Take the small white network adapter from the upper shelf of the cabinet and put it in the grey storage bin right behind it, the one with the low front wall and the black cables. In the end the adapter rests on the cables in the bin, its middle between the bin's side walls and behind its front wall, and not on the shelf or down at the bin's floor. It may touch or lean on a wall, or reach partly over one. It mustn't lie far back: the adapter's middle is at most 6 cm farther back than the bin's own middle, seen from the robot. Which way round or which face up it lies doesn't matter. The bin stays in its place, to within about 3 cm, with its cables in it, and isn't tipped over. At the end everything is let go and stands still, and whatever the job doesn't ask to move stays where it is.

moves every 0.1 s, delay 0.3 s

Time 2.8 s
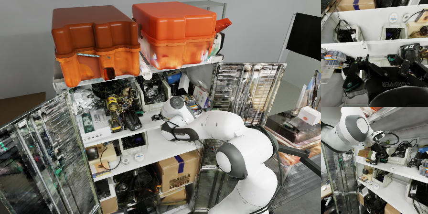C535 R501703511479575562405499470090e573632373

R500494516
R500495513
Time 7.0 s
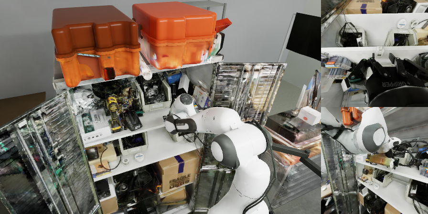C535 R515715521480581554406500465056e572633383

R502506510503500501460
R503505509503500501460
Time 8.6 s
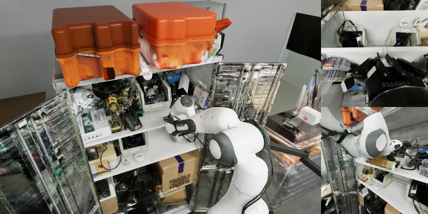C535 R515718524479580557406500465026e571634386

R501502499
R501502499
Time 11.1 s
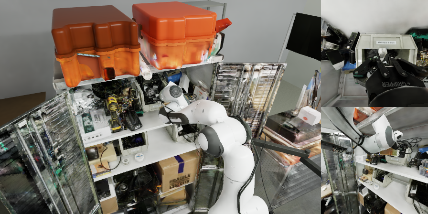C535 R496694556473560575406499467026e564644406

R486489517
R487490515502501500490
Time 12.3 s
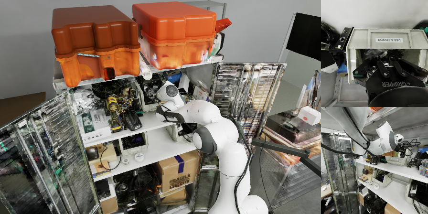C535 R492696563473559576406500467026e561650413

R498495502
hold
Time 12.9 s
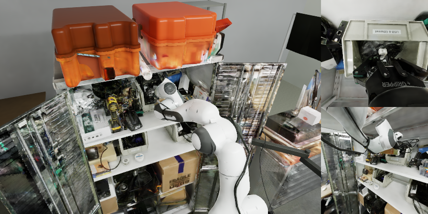C535 R490692565474559577405500468026e560651414

hold
hold
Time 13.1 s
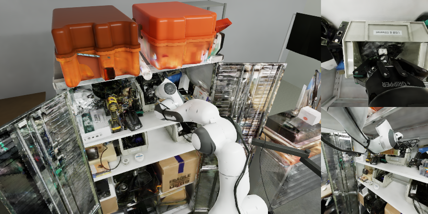C535 R490693565474559577405500468026e560651414

hold
hold
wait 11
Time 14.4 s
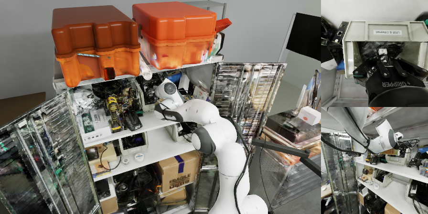C535 R490692565474559577405500468026e560651414

hold
R500508499
R500514499
R500516499
R500516500
R501512501
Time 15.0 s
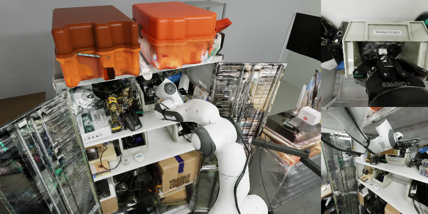C535 R490693564474559576405500468026e560651414

R501509502
R501506503501500500526
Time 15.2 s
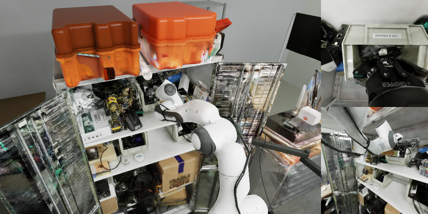C535 R490696564473559576406499467026e560651414

R501505504501500499526
R501505504501501499526
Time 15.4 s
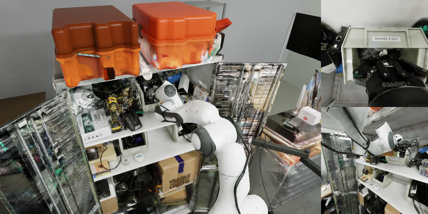C535 R490696563473559576406499467026e560651414

R501505504501501499519
R501504504501501499510
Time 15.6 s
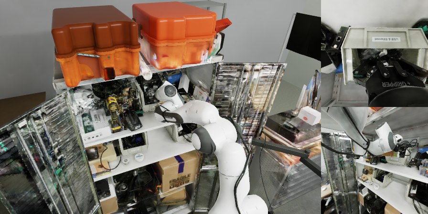C535 R490697563473559576406499467033e560651414

R501504503
R499502503
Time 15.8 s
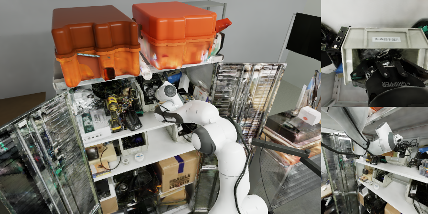C535 R490697564473559576406499467050e560651414

R498501502
R497500501
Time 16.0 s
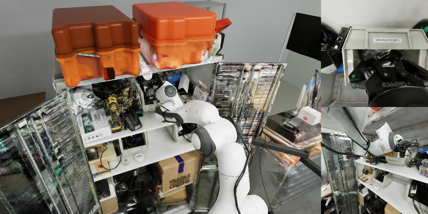C535 R491698564474559576406500467052e560651414

R498498501
R499498501
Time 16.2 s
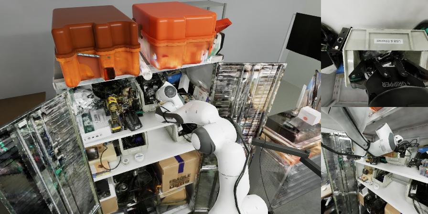C535 R491698564474559576405500467052e560651414

R500498502
R501498502
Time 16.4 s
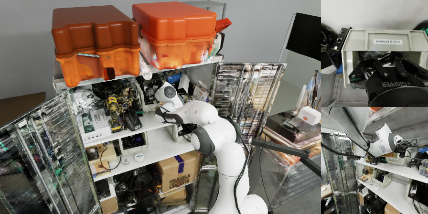C535 R490698564474559576405500468052e559652414

R504488491
R507479480
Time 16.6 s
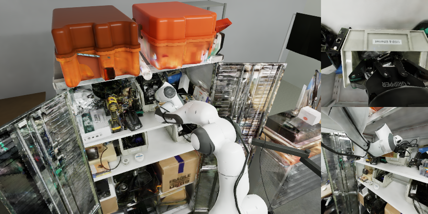C535 R490698564474559577405500468052e559652414

R513464463
R518454447
R522450434
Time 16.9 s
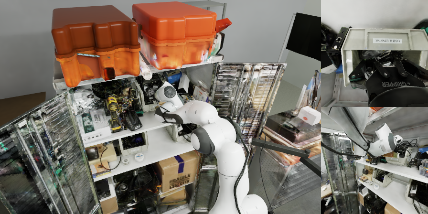C535 R490696564474558577405500468052e560651413

R525451426496500499500
R520471438495500499500
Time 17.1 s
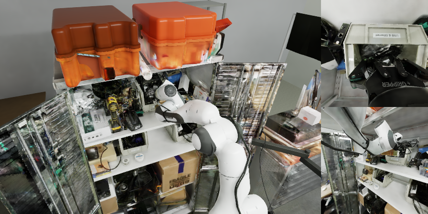C535 R492689561473556578405500468052e561647409

R515491453494499498500
R510507469494499498500
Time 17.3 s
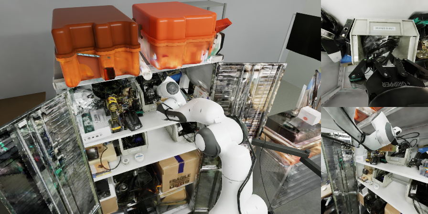C535 R494679554473555579405500468052e564642402

R506515481495498498500
R504515486496498498500
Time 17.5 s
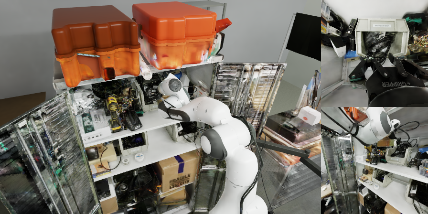C535 R496673547474555579405500469052e566639396

R503512488496498498500
R503506489497499498500
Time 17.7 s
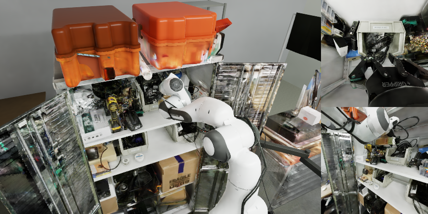C535 R497674546474556579405499469052e567637394

R503501491
R502498494
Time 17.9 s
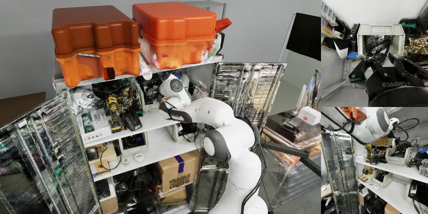C535 R497676545474558577405499468052e567637393

R501498497
hold
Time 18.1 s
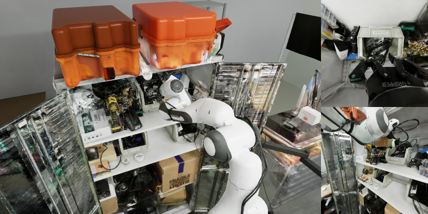C535 R498677543474559577405500468052e568637392

R500501502
R500502503
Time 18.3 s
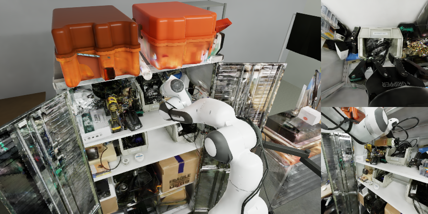C535 R498676542474559576405500467052e568636391

R500501503
R499500503
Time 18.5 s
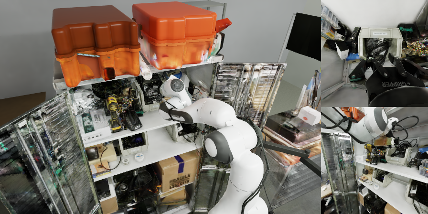C535 R498676542474559576405500468052e568636391

R499500503
R499500503
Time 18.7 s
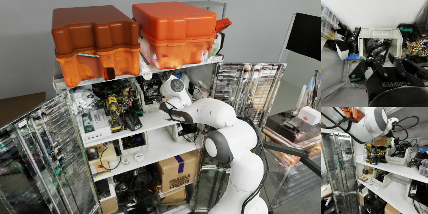C535 R498677542474559576405500468052e568636391

R499500503
R498500503
R499500503
R499500503
R499499502
R499498502
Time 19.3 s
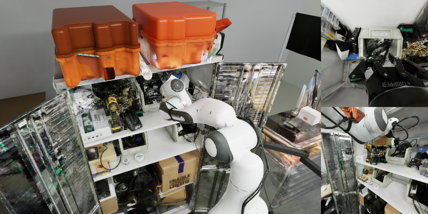C535 R498677542474560576405500468052e568636391

R499497502
R499498502
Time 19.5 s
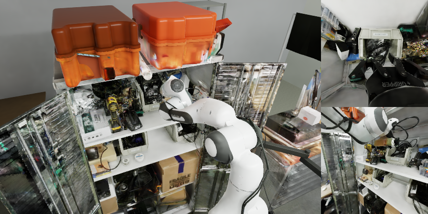C535 R498677542474560576405500468052e568636391

R499499502
hold
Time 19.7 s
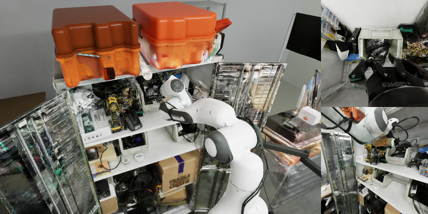C535 R498677542474560576405500468052e568636391

hold
hold
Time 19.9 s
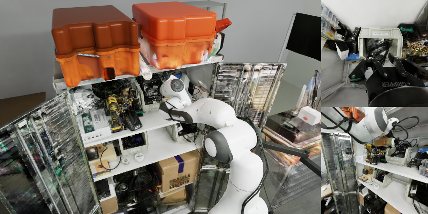C535 R498677542474559576405500468052e568637391

hold
hold
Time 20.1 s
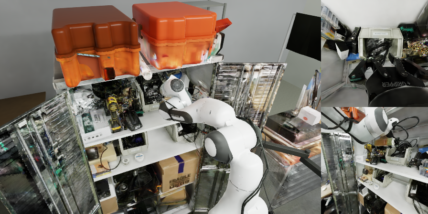C535 R498677543474559576405500468052e568637392

hold
hold
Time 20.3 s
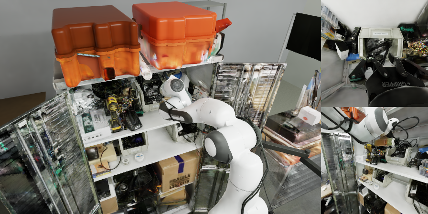C535 R498677543474559576405500468052e568637392

hold
hold
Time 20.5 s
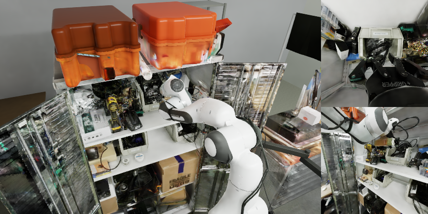C535 R498677543474559576405500468052e568637392

hold
hold
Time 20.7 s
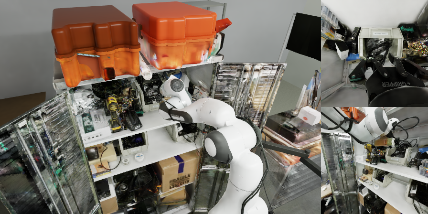C535 R498677543474559576405500468052e568637392

hold
hold
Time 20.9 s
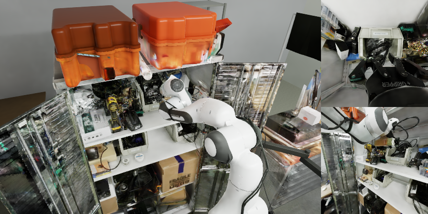C535 R498677543474559576405500468052e568637392

hold
hold
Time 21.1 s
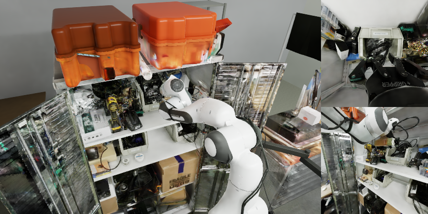C535 R498677543474559576405500468052e568637392

done
